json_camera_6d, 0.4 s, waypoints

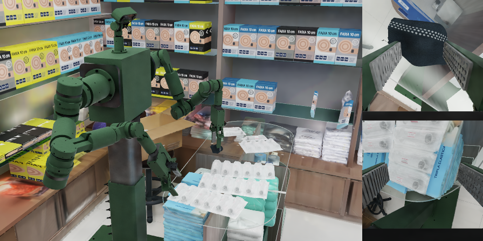R -14 264 1497, 40 67 62, -14 71 -69, 85. L 194 127 2048, 0 92 40, 33 38 -86, 56. Base. Camera 858, 0 -94 -34
{"right": {"position": [-0.014, 0.264, 1.497], "rotation": [0.903, -0.190, -0.384, -0.142, 0.713, -0.686], "gripper": 0.085}, "left": {"position": [0.194, 0.127, 2.048], "rotation": [0.945, -0.128, 0.301, 0.327, 0.383, -0.864], "gripper": 0.056}, "base": [0.000, 0.000, 0.000]}

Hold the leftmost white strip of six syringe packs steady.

{"right": {"position": [-0.015, 0.263, 1.497], "rotation": [0.904, -0.190, -0.382, -0.141, 0.712, -0.688], "gripper": 0.085}, "left": {"position": [0.194, 0.131, 2.050], "rotation": [0.948, -0.120, 0.294, 0.317, 0.378, -0.870], "gripper": 0.058}, "base": [0.000, 0.000, 0.000]}
